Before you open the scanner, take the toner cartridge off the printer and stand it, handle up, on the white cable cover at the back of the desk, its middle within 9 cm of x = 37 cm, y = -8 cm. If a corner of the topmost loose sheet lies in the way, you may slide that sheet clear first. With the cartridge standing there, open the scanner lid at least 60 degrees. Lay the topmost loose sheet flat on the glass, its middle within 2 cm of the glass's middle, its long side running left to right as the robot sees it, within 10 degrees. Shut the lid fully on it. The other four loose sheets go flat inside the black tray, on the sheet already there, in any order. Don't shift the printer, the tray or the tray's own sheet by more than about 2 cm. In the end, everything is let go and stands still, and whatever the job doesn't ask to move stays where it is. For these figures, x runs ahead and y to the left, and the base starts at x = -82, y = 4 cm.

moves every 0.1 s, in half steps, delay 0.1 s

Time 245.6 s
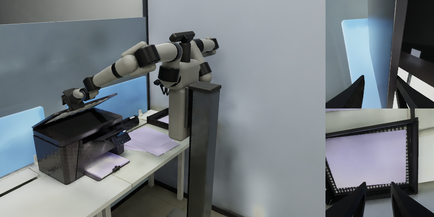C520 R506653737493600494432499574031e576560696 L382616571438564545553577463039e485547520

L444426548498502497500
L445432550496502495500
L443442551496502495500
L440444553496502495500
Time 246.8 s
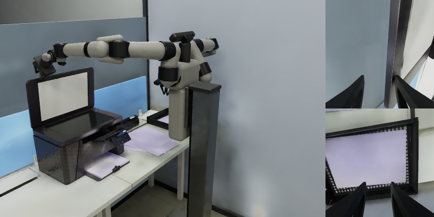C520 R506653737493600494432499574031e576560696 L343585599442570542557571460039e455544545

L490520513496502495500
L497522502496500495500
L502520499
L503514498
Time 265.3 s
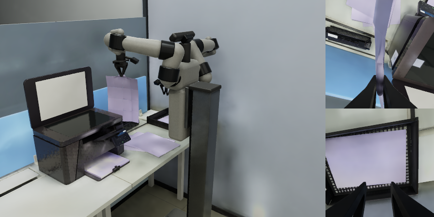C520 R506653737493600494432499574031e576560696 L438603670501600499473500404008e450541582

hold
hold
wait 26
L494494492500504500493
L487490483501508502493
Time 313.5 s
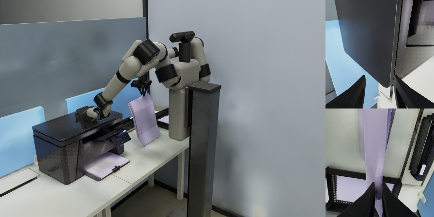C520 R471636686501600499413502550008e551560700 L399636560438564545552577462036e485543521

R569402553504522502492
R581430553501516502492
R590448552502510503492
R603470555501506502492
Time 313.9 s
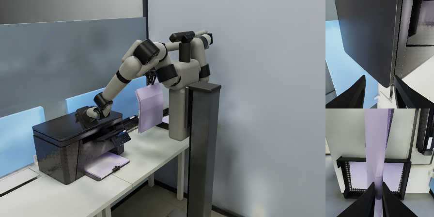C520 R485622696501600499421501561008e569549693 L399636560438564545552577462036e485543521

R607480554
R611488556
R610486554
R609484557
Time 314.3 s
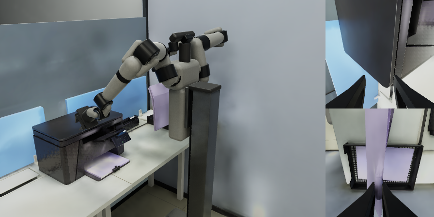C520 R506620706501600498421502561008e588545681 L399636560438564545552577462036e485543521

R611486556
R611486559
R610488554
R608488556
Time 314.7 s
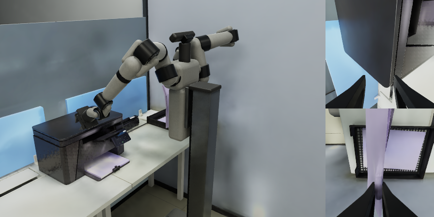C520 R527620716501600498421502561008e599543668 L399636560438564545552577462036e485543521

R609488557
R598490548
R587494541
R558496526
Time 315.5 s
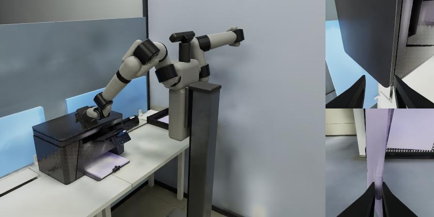C520 R554619729502600498422503562008e604542659 L399636560438564545552577462036e485543521

R498492504
R498494504
R498492504
R500494503
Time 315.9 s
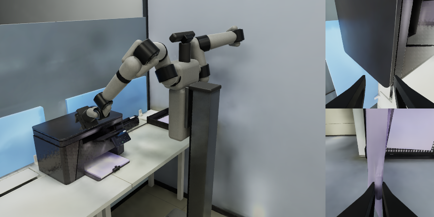C520 R554619729501600498421502562008e604542659 L399636560438564545552577462036e485543521

R500494503
R500494503
R498496501
hold
hold
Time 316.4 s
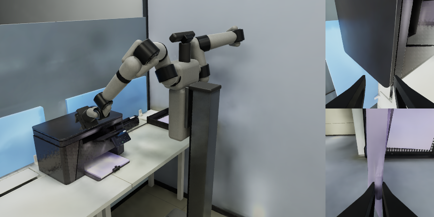C520 R554619729501600499421501562008e604542659 L399636560438564545552577462036e485543521

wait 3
R502510499
R502522499
R502550496
R502570496
R500586497
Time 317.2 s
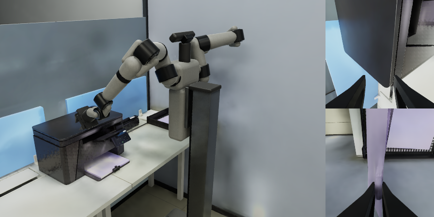C520 R555624729500600500421500562008e603542660 L399636560438564545552577462036e485543521

R492588503
R480592513
R469598519
R454600528
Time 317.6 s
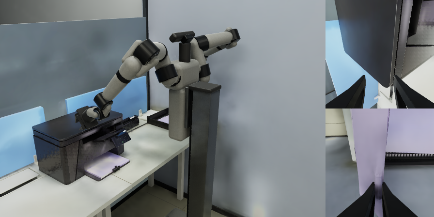C520 R553641731500600500422500562008e598544669 L399636560438564545552577462036e485543521

R446604531
R443606534
R438604535
R434596538498500501492
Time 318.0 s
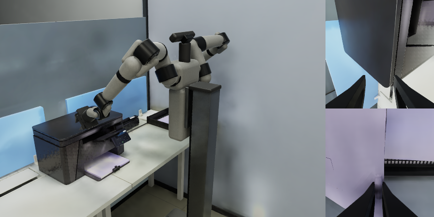C520 R545661739501600500421501562008e587552685 L399636560438564545552577462036e485543521

R433596534
R434592533500500503492
R434592533
R436588534500500503492
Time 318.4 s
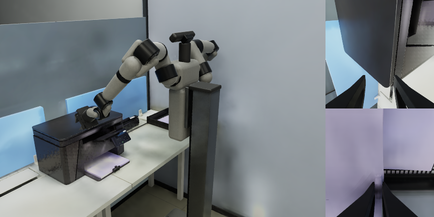C520 R533678748500600502422499562008e574566697 L399636560438564545552577462036e485543521

R434586533501498504492e448592530
R435578527500498507492e453586521
R443574521499498506492
R452566519502500506492
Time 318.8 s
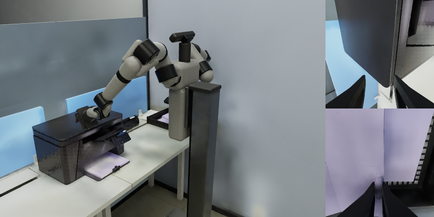C520 R521692758496600505422494562008e564581703 L399636560438564545552577462036e485543521

R441556522503500510492
R442546519504498512492
R451546515504498512492
R457544510504500512492
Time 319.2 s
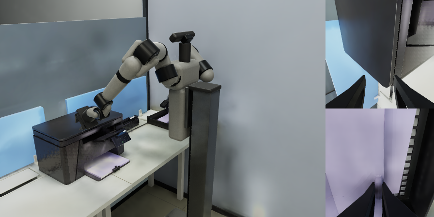C520 R512701765490599510422486561008e555593703 L399636560438564545552577462036e485543521

R460540510506500511492
R468532502503500508492
R476524495499500506492
R487514493
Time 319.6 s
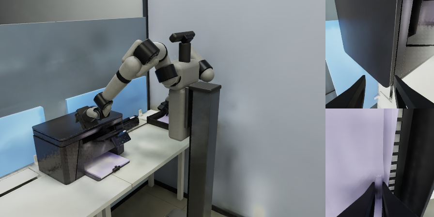C520 R507706769484598514423479560008e548601702 L399636560438564545552577462036e485543521

R492508493
R494508492
R494508492
R495506491
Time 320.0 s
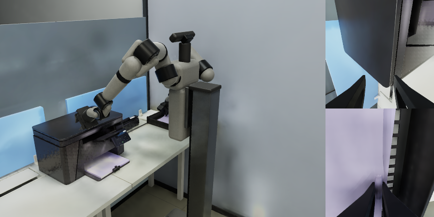C520 R506707769484598514423478560008e547602702 L399636560438564545552577462036e485543521

R495506491
R498504494
R499502496
hold
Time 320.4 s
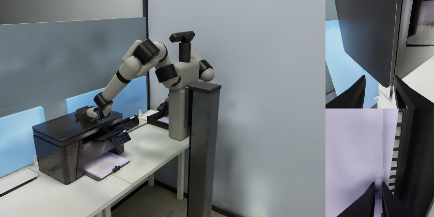C520 R506708768484598514423479560008e547603702 L399636560438564545552577462036e485543521

hold
hold
R500498500500500500507
hold
hold
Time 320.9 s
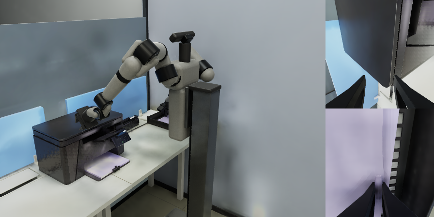C520 R506708768484598514423479560008e547603702 L399636560438564545552577462036e485543521

hold
hold
R500498500500500500514
R500498500500500500507
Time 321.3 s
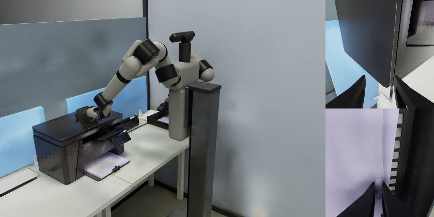C520 R506708768484598514423479560010e547603702 L399636560438564545552577462036e485543521

hold
hold
hold
hold
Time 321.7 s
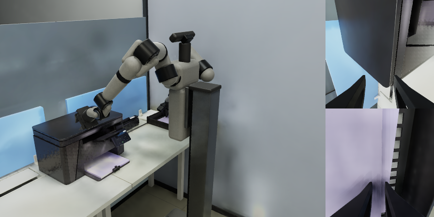C520 R506708768484598514423479560016e547603702 L399636560438564545552577462036e485543521

hold
R500496500
R500494500
R502476499
R507458500
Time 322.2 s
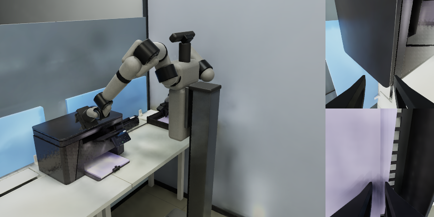C520 R505708767483598512423479560016e548601702 L399636560438564545552577462036e485543521

R513426510
R513406517
R517404499500502497500
R524412482496502495500
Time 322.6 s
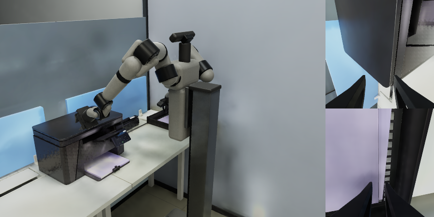C520 R505696765482598512423479560016e555591703 L399636560438564545552577462036e485543521

R527418456490500493500
R530420444487500493500
R528418438484500492500
R530420437484500492500
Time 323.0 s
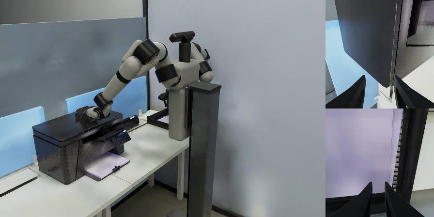C520 R509682754486599503422487561016e565576702 L399636560438564545552577462036e485543521

R529422440485500491500
R529426440485502491500
R523444457490502493500
R516460472492500496500
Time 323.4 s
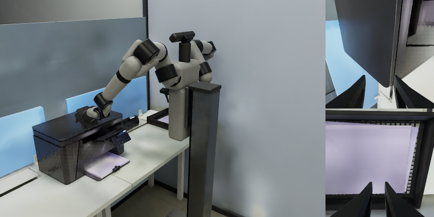C520 R513668740490599491421498561016e572565698 L399636560438564545552577462036e485543521

R513482487
R509492495
R506496498
R503496498
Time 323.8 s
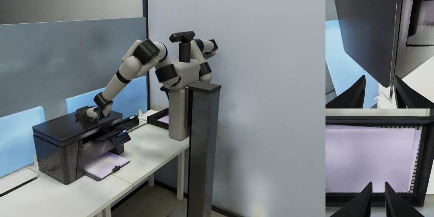C520 R514665739491599489421500562016e574562697 L399636560438564545552577462036e485543521

R503496498
R505496496
R503496498
hold
hold
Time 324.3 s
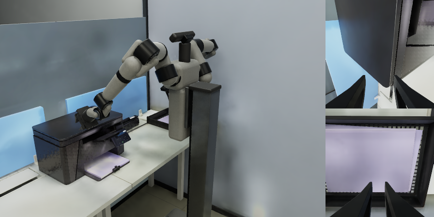C520 R515665738492599489421501562016e574562697 L399636560438564545552577462036e485543521

hold
hold
hold
hold
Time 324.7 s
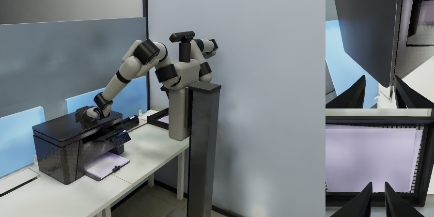C520 R515665738492599489421501562016e574562697 L399636560438564545552577462036e485543521

hold
hold
hold
hold
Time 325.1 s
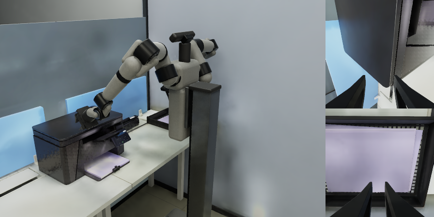C520 R515665738492599489421501562016e574562697 L399636560438564545552577462036e485543521

hold
hold
hold
hold
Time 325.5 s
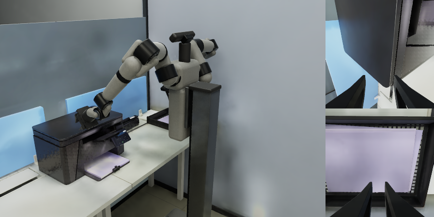C520 R515665738492599489421501562016e574562697 L399636560438564545552577462036e485543521

done
